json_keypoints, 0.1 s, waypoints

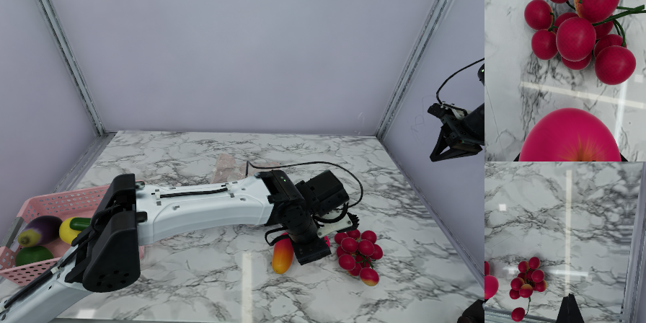R 334 -443 238, 23 20 -95, 0 -98 -20, 0. L 210 -170 65, 16 -43 -89, -98 -19 -9, 56. Camera -89 2 574, 76 -1 -65, 0 -100 2
{"right": {"points": [305.8, -466.3, 351.8, 333.7, -432.8, 239.6, 333.8, -452.3, 235.5]}, "left": {"points": [190.5, -117.9, 171.1, 172.7, -177.1, 61.4, 247.2, -163.0, 68.1]}}

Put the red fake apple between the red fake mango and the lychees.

{"right": {"points": [305.8, -466.7, 351.3, 333.7, -432.7, 239.2, 333.9, -452.2, 235.1]}, "left": {"points": [184.8, -124.6, 143.7, 168.6, -184.7, 35.3, 237.2, -172.4, 40.8]}}
